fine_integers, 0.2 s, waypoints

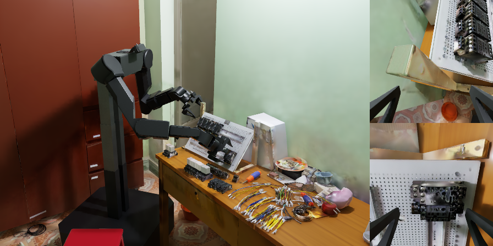R 619 -83 89, 53 56 -64, -35 -54 -77, 93. L 373 216 205, 78 -3 -62, -35 -85 -39, 99. Camera 970 -1741 874, -31 89 -34, 94 33 0
61903,-8318,8920,-21877,7185,-4603,9303,37340,21595,20474,-25492,7426,-12424,9868

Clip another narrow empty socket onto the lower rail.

61193,-10965,10917,-22243,7301,-4750,9496,37340,21595,20474,-25492,7426,-12424,9868
